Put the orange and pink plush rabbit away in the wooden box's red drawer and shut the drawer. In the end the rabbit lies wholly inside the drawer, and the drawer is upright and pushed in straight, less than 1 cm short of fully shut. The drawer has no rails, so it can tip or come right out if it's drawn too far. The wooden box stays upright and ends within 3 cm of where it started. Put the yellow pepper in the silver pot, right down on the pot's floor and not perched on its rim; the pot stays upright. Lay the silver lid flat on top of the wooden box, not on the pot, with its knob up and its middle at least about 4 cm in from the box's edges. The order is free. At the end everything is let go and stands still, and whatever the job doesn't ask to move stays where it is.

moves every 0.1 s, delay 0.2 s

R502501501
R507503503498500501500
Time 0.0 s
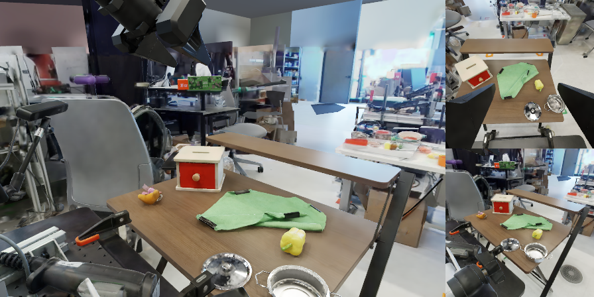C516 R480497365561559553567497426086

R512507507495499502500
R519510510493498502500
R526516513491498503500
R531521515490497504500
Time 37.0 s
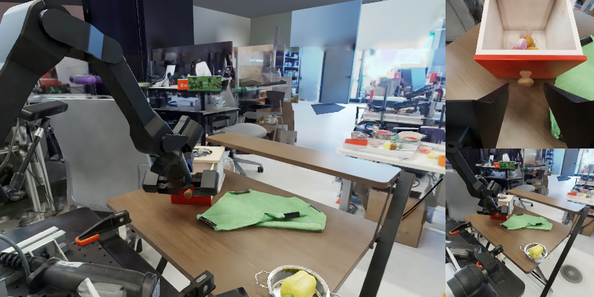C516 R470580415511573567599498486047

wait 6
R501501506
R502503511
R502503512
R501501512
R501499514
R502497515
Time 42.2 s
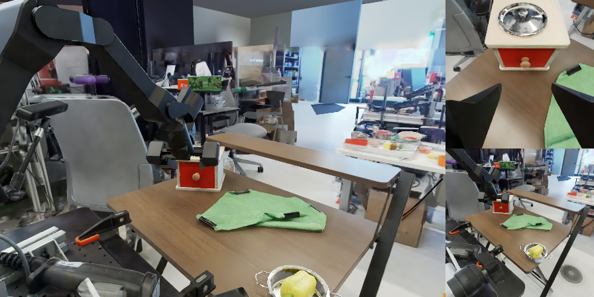C516 R470565427511573568599498487070

hold
hold
hold
hold
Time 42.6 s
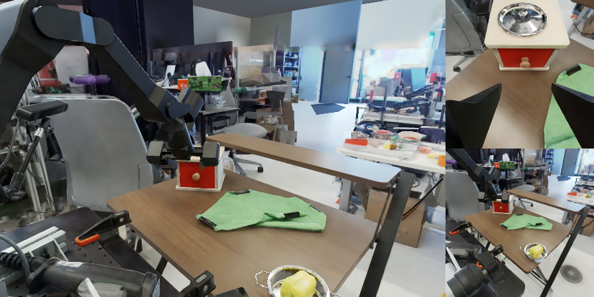C516 R470565427511573568599498486070

hold
hold
hold
hold
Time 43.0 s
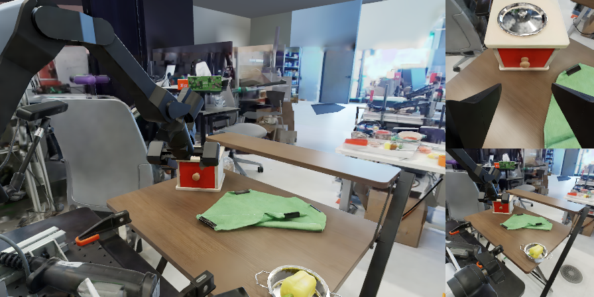C516 R471565427511573568599498486070

done
